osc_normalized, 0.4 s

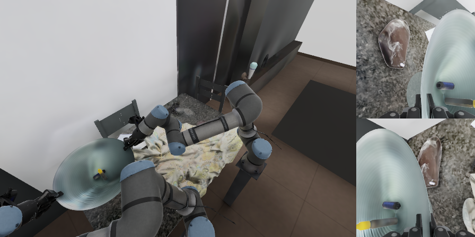R 542 305 314, 34 62 -71, -1 -75 -66, 11. L 542 655 320, 34 -63 -70, -1 -75 66, 10. Camera -23 463 1066, 49 -50 -72, -72 -69 -1

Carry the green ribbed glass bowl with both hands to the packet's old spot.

[-0.034, 0.077, -0.297, 0.000, 0.000, 0.000, 0.99, -0.035, 0.077, -0.297, 0.000, 0.000, 0.000, 1.00]
